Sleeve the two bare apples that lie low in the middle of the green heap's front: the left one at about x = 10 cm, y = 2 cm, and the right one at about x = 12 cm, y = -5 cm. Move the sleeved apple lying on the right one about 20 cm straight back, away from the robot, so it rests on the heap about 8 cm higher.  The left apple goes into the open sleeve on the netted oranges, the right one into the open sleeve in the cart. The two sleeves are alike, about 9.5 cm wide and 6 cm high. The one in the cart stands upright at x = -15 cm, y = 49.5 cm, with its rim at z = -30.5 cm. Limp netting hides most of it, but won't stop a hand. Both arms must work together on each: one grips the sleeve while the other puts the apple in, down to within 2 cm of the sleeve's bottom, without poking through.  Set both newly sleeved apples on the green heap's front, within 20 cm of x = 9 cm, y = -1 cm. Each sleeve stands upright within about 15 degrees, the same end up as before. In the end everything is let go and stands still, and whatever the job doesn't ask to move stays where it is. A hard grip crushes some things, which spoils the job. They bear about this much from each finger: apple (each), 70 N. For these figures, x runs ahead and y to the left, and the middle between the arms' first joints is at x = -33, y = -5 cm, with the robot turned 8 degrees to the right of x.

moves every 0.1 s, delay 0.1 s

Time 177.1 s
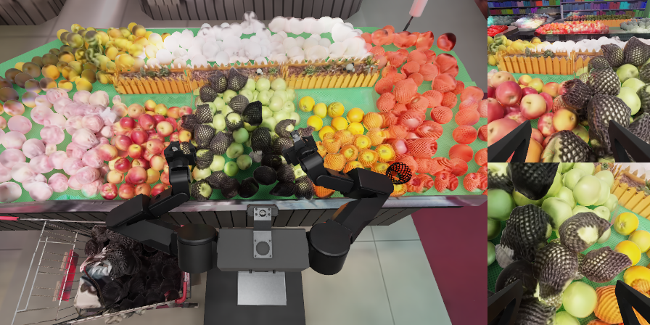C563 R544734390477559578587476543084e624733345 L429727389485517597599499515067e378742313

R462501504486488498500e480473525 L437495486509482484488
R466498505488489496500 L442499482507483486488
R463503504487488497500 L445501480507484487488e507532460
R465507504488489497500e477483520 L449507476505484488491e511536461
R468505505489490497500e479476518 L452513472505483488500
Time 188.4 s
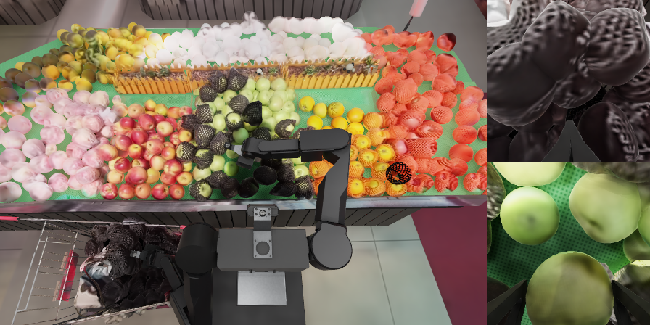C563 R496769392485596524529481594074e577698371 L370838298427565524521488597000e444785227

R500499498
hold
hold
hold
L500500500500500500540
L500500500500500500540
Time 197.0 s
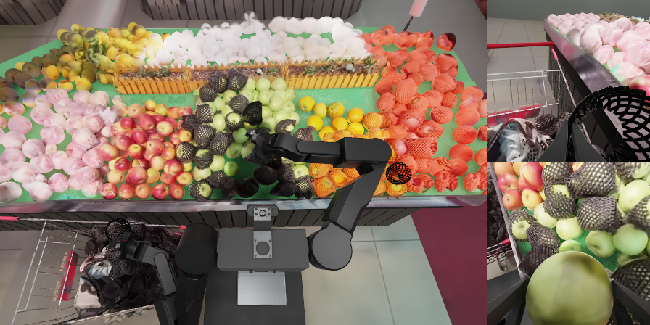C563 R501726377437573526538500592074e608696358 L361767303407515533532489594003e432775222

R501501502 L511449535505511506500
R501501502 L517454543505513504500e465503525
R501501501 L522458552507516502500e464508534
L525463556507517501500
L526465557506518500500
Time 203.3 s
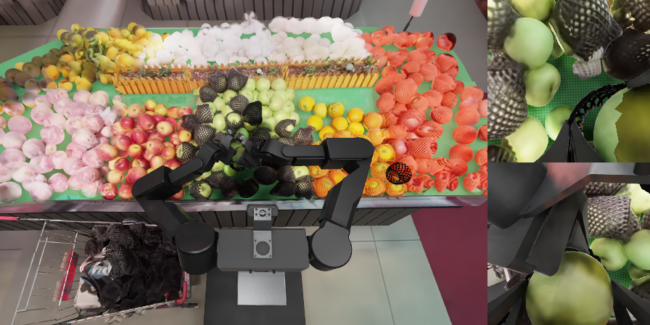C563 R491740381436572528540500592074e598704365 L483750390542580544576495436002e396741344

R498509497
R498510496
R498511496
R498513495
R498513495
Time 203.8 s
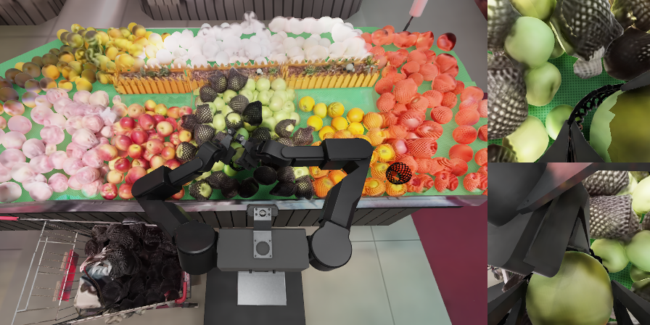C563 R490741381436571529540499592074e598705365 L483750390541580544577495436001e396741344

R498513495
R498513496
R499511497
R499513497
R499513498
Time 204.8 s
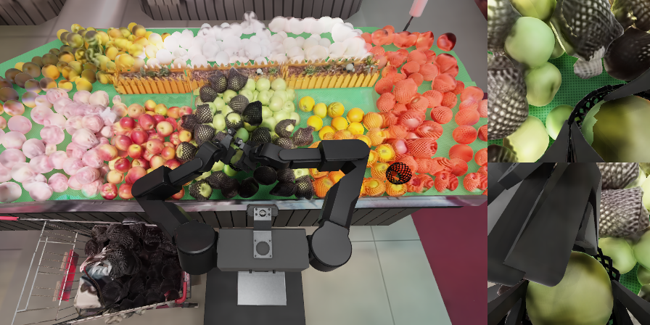C563 R489747381436571528539499592074e597708366 L483750390541580544576496436001e396741344

R501505497
R501504498
R501503498
R501503498
R501503498
R501502499
R501502499
hold
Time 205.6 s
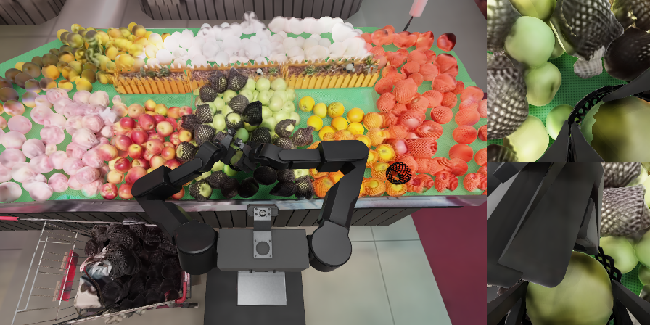C563 R489747381436571528539500592074e596710367 L483750390541580544576496436002e396740344

hold
R501496500
R500491500
R500491501500500500514 Le496489501
R499492501501500501507 Le496489500
R498492501 L499499501
R499493501
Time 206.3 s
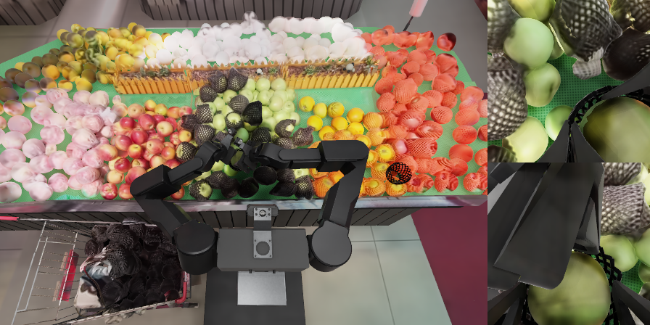C563 R489747381436572527540500592077e597709367 L484750390542580543576495436002e395738345

R499493501
R499493501
R499488501
R500483500
R502476498 Le494483500
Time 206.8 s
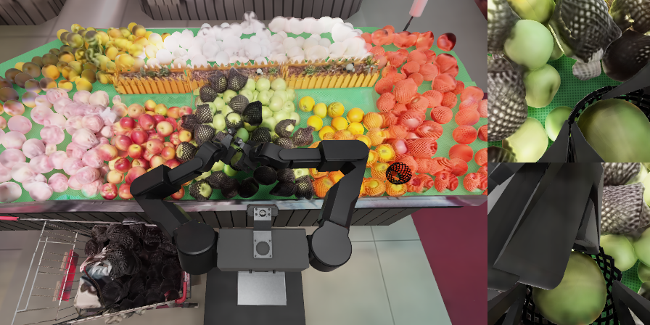C563 R489746380437573527540500592077e597708366 L484749390542579544576495435002e395738345

R503468496 Le493478500
R510462489502499502500 L495502499
R519463484
R530464486502502501500 L502502501
R535465487503503502500 L503504502e497484502
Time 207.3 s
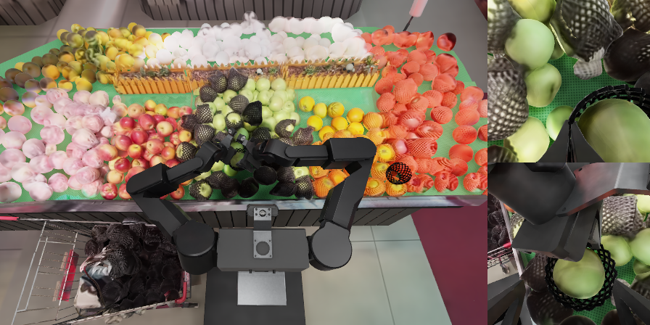C563 R494733375436573525538501592079e602702363 L483750390541580544576496435001e394733345

R544475494503506502494e542499473 L505510502498500500500e500483504
R552483502503509502494e548507467 L502514503498499503500
R559492509503511503488 L504516507498498502500
R564499513502513503488 L507519509498498502500
R566502515502514503488 L510521509
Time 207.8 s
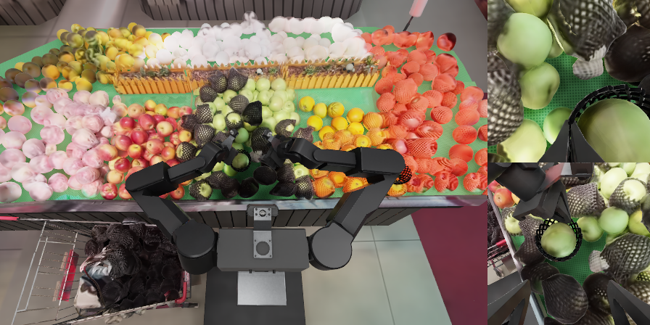C563 R520724376439570537552499586063e624702345 L486754392540581544577496437001e395731347

R566501516502514503488 L511523508497499501500e510499510
R566500515502514503488 L508525507496498502500e510499510
R567499517502515503488 L508525506496499502500
R568500517502515503493e528510443 L509519506
R570500518501516503500e522509445 L507519504
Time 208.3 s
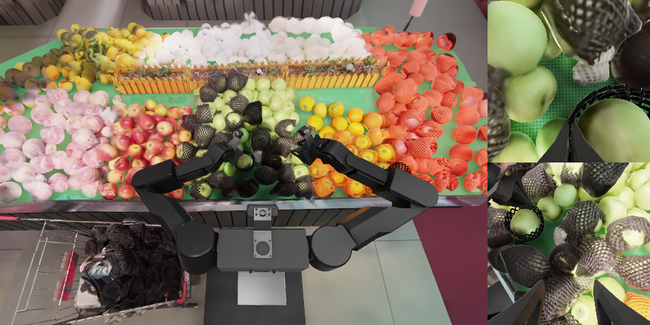C563 R550725381445566551567499574041e643706318 L490762396539582542578495438001e399733350

R571502516500516502500 L505522500
R571501513500516502500 L506521498
R572502509500515501500 L506520498
R572504506499515501500 L506520498
R573505503498515501500 L506520498
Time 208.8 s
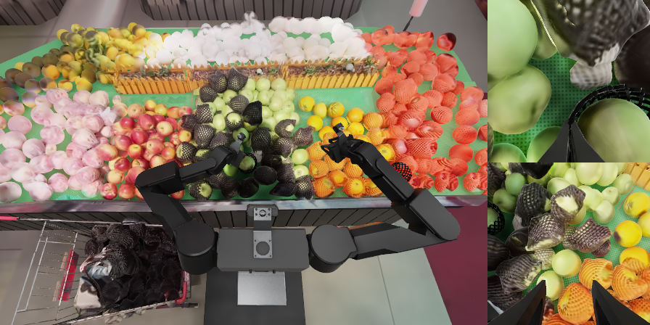C563 R579726385454565561580499560041e649707296 L492769395539582542578495437001e401736351

R572507499496514501500 L506519498
R573508495496514501500 L507517498
R573510493495514500500 L507516498
R574511489494513500500 L507513498
R573510487494512500500 L507513498
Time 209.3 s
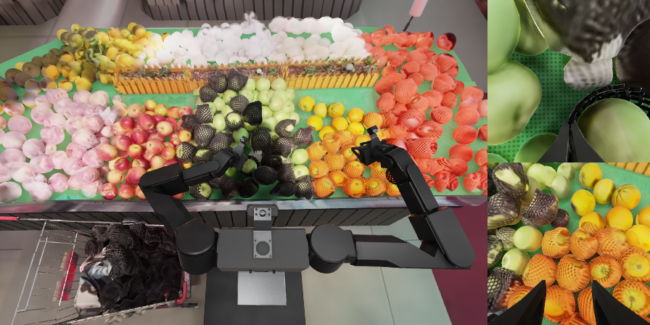C563 R609729382465568565589502546041e650704277 L494775395539582541578495438001e404739352

R575511485494513500500 L507512498
R574511484494514500500 L507513497
R575512483494514499500 L507512497
R574511482494513499500 L507512496
R575511482494513499500 L507512496
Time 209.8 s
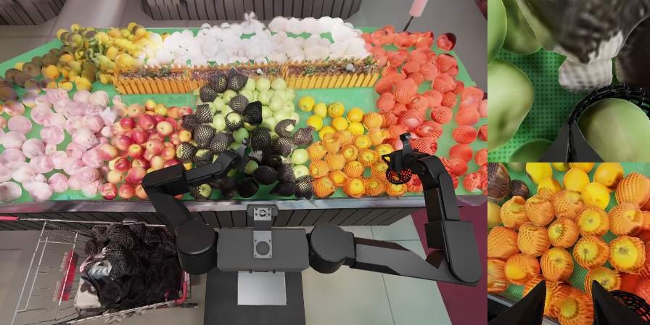C563 R643735374477575561595504531041e648701268 L496778395538582542579495439001e406742352

R575511482495513500500 L506512496
R567510483495512500500 L505512496
R559509484495511499500 L505511497
R540506489497508500500 L504509497
R527504494499506500500 L504507497
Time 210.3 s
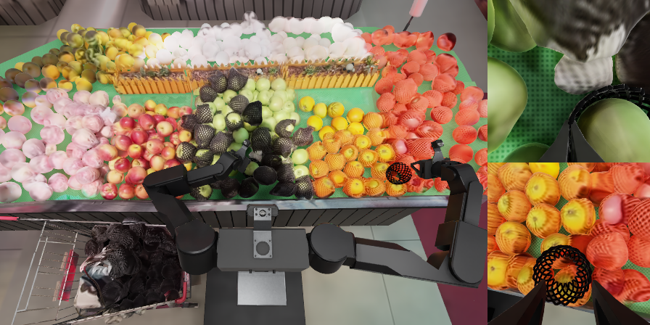C563 R668738367485580558598505518041e648701267 L497780394538582542579495439001e406743353

R513504498 L504506497
R505503500 L504506497
R502503500 L503506497
R502503500 L502504498
R502503500 L501502499
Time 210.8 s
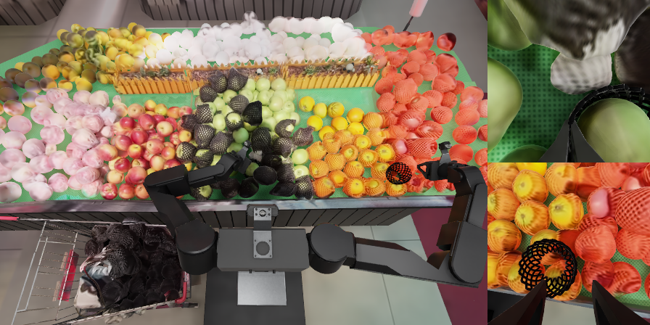C563 R672738366487580559599505515041e648701268 L498781394538583542578495438001e407743353

R502503500
R502502500
R502501501
hold
hold
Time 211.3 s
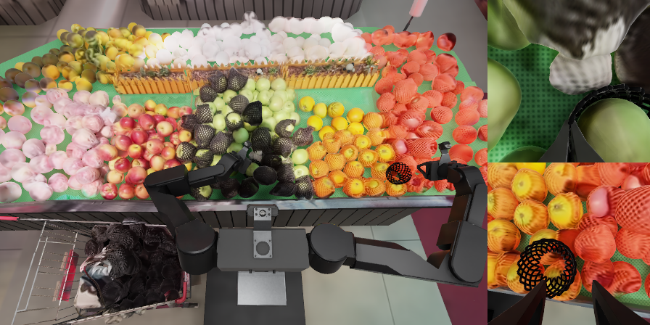C563 R673739366487580558599505514041e648701268 L498782394538583542578495438001e407743353

hold
hold
R500514505502500502500 L500500500500500501514
R500528511505500505500 L498500501500500501511
R501532508502500505500 L499499502500500500508
R501530508501500504500 L499499502
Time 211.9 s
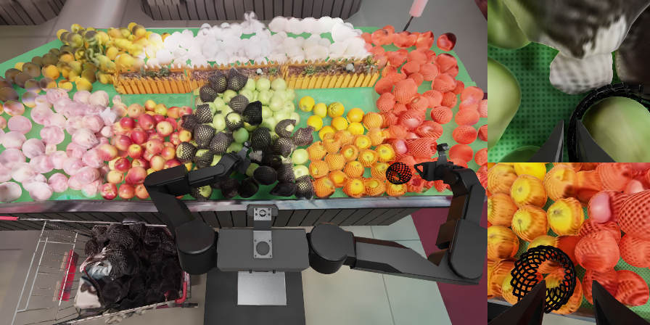C563 R673745369484577562599508515041e649701270 L498782394538583541578495438011e407743353

R502528509504501504500 L499499502
R501529506 L497493501
R500526502 L496488499
R500518503 L496482499
R500518502 L496479499
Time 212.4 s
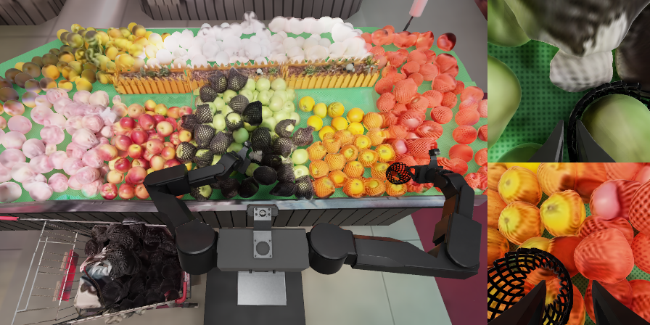C563 R673758373481573566598512515041e649701276 L498781393537584540579495438011e407742353

R499513501 L496468497
R499505500 L493460497
L488462497502503503540
L484469497500505508540
L483480498498506511540
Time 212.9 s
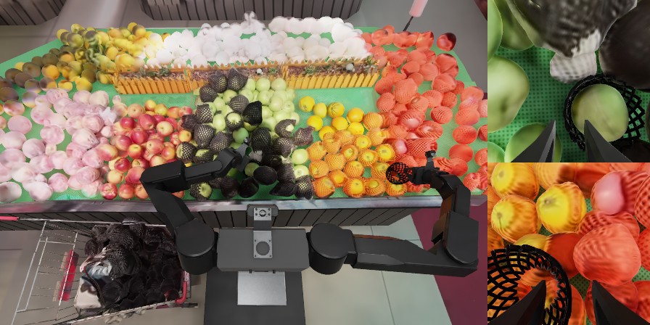C563 R673762373481574565598512515041e650702278 L495769390534587535576497435045e406733355

L484487498498506511539
L482495498496507514527e497461503
L480497498495507515511e498455504
L477493506498505516500
L480497505496504513500
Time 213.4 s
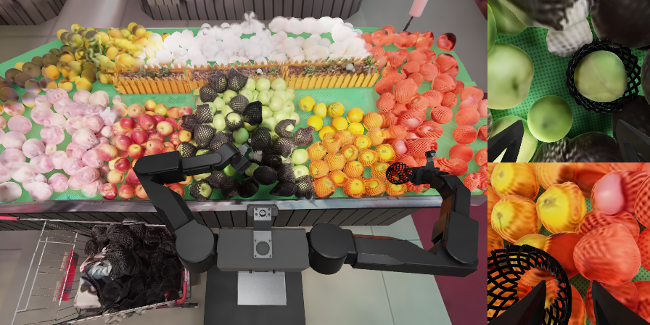C563 R673762373481574565598512515041e650702278 L490765386519595524563507423083e406718357

L484500503497503510500
L490498505499500505500e502471500
L491496504499501505500e504466501
L486494506500503509500
L488497505499503508500
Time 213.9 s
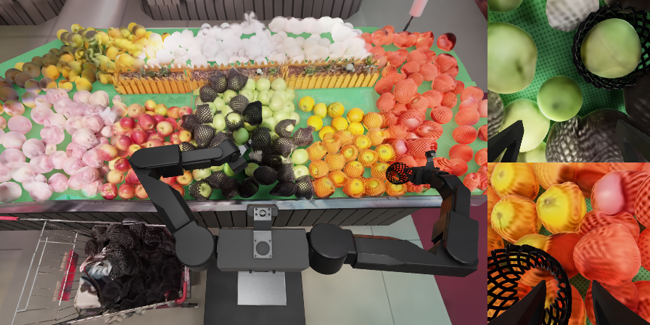C563 R673762373481574565598512515041e650702278 L485765385507598517556511418083e407706358

L490499502498502508500e508475501
L494497503499501505500e507477501
L496494507503500503500
L498498506
L499499504
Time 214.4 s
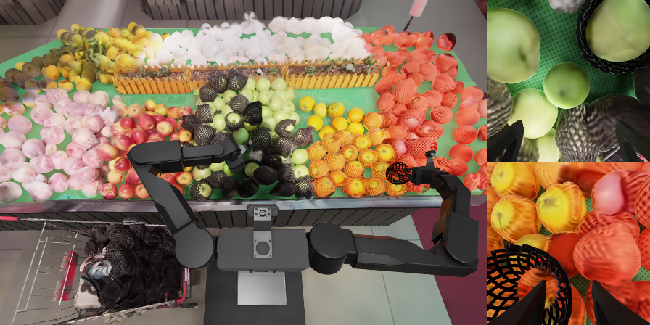C563 R673762373481574565598512515041e650702278 L482765385498599514551513415083e409699358

L499499504
L499499504
L499499503
L499499502
hold
hold
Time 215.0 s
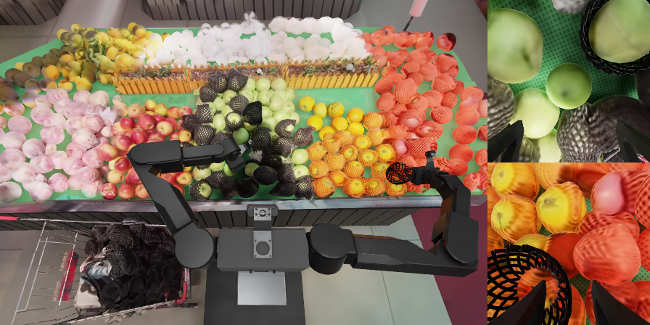C563 R673762373481574565598512515041e650702278 L482765385498599515552514416083e409700359

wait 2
L499515502
L498530505
L496531501e507503505
L495529500497500502500e509498505
L496522502
L500512503
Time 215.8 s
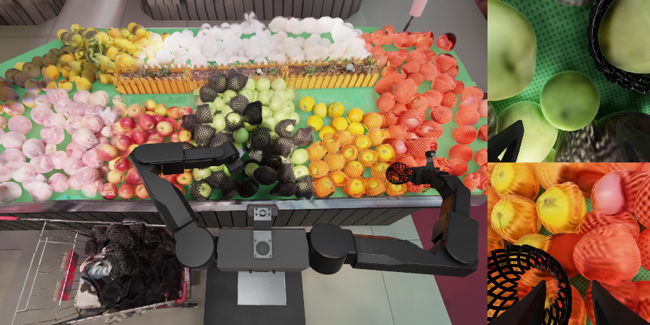C563 R673762373481574565598512515041e650702278 L481776387499599515552513416083e411702360

L499514501
L500518499e508500505
L499519499e509500505
L498511498
L500507499
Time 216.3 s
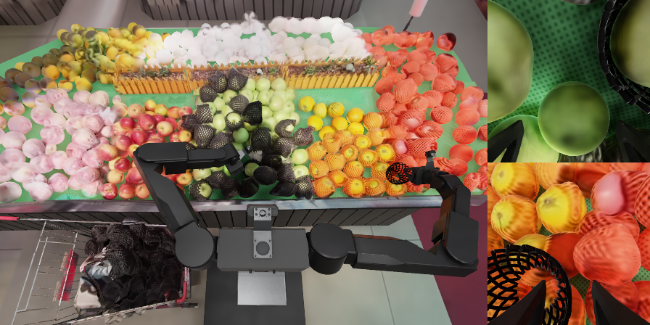C563 R673762373481574565598512515041e650702278 L481782389499599516552515416083e413703362

L500508499
L500510498
L500512497
L500512498
L500511498
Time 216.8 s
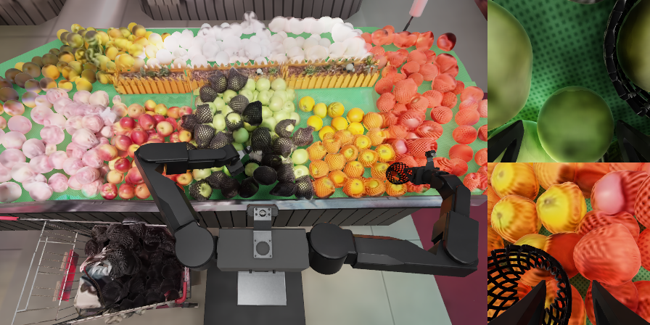C563 R673762373481574565598512515041e650702278 L481785390499599516553514416083e413704362

L499508498
L499505498
L500503498
L500503498
L500503498
L500503498
L500503498
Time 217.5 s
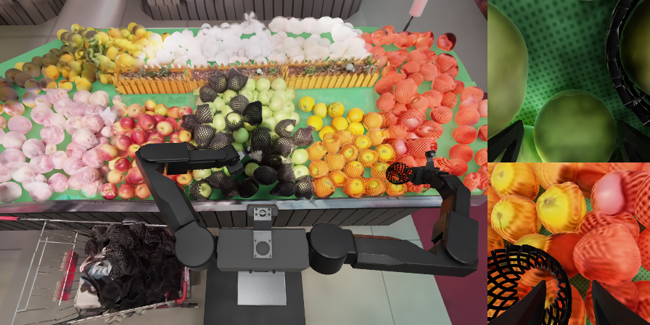C563 R673762373481574565598512515041e650702278 L481787390499599515552514416083e414705362

L499502499
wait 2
L500502498
L501503496
L501503496
L501503496
L501502496
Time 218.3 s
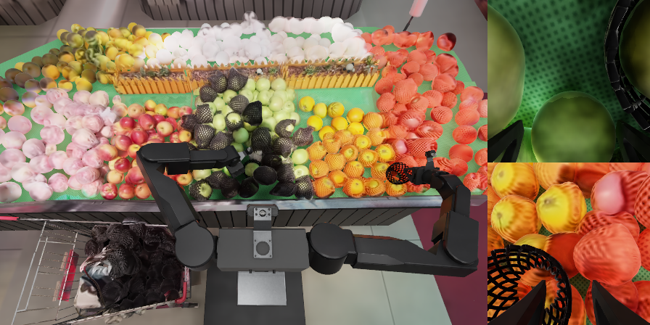C563 R673762373481574565598512515041e650702278 L481787390498599516552514416083e415706363

L501502496
R501500500500500500494 L500502496499500500494
R500500500500500500494 L501502496499500500494
R501500500500500500488 L501501496499500500488
R500500500500500500488 L501499499500501499488
R501500500500500500488 L501498500501500499488
R500500500500500500488 L500498501501500500488
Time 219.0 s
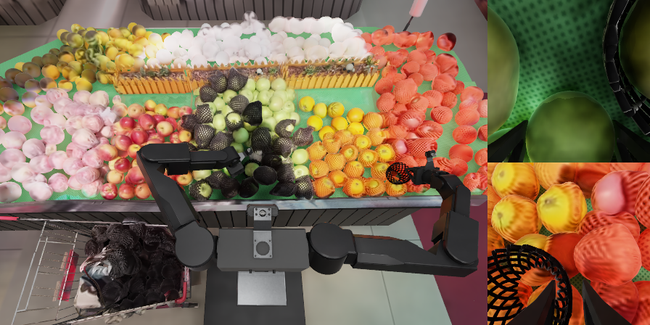C563 R673762373481574565598512515022e650702278 L481788389498599515553514416072e415706363

R501500500500500500489 L500498500500500500488
R500500500500500500492 L500498500500500500488
R501500500500500500495 L501498500501500499494
R500500500500500500495 L501498500501500499494
L501498500500501500494
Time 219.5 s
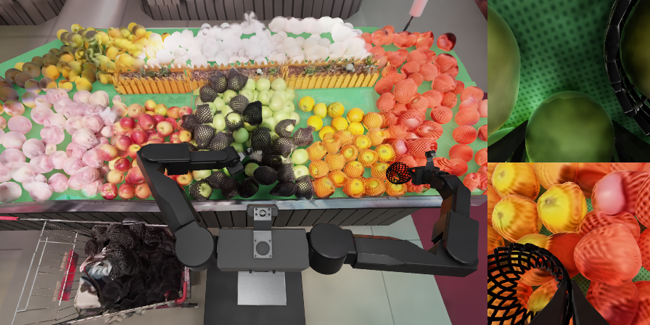C563 R673762373481574565598512515004e650702278 L481788389498599515553514416069e415706363

L500499500500501500504
hold
hold
R500500500500500500504
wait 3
R500497500 L501496500
R500493500 L501492499
R499486501 L501486498
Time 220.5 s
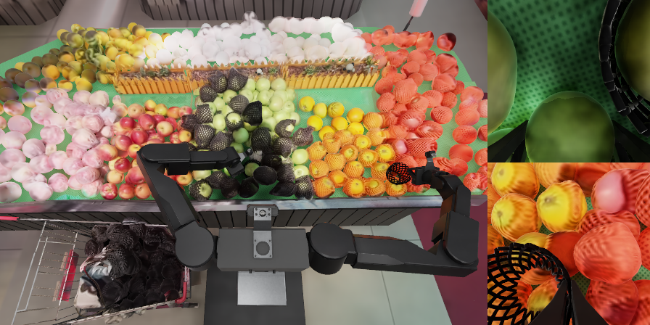C563 R673762372481575564598512515004e650702278 L481788388498599515552514416070e415705363

R498480502 L502479498
R496467503 L502471498
R494458502 L501467498
R489451503504499500500 L501465498
R484453504504498500500 L502464497e496472492
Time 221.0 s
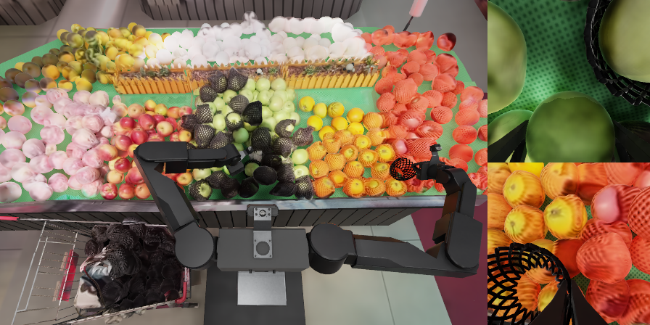C563 R672748374482575563598512514004e649702275 L481778387497599514551514415070e413700361

R470462506503496499500 L501465496502500496500e494472489
R460468509504495499500 L498465497503500496500
R445478509504492499500 L494470494501499495500
R438484510505491499500 L496469495502500493500
R432488510504490498500 L497466495504501490500
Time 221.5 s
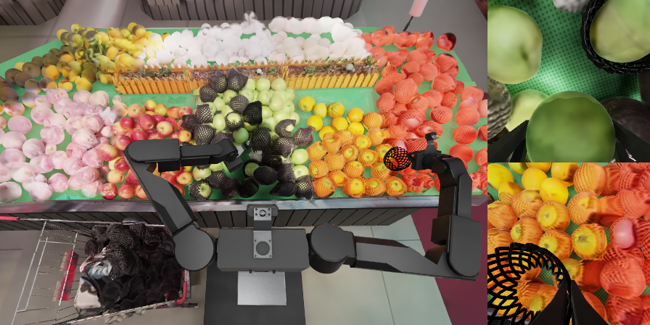C563 R656736378479573566598511519004e649702272 L481765385503599516552512416070e409692356

R430488510504490498500 L495466496505501488500
R429488512505490497500 L493468494505501487500
R428489513504489497500 L493468494505501486500e471494469
R424490513504488498500 L493467494505502486500e471497468
R426489512505489498500 L491466495506501486500
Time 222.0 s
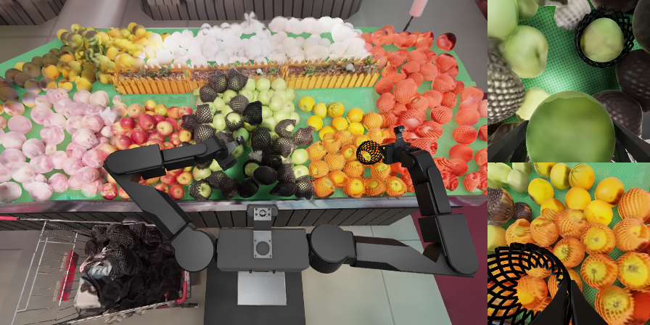C563 R627731384474569567595507529003e649703275 L478752382523595522551508415070e396690344

R428491510504489498500 L492466495506501485500
R428492509503489498500 L492466494506501485500
R427493508503489498500 L493466495506501485500
R427494506503489498500 L492466495506501485500
R428496504502489498500 L492466495506501486500
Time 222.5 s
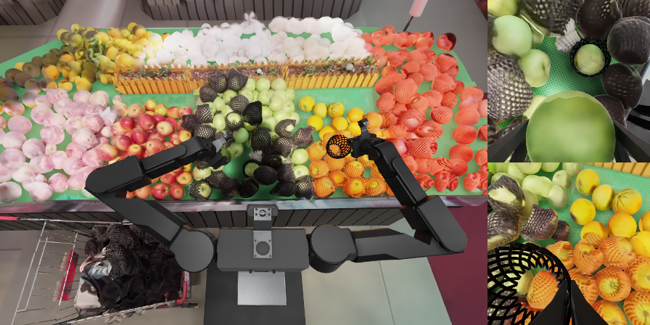C563 R596729391467567566591504540003e649706292 L474738380546584529549503413070e384692329

R429498503501489498500 L491467495506501486500
R430500502500489498500 L494474496505500489500
R430502501500489498500 L494481499503499493500
R431505499499489497500e476510561 L499487499502500496500
R431507497497489497500e471510561 L500490500502500497500
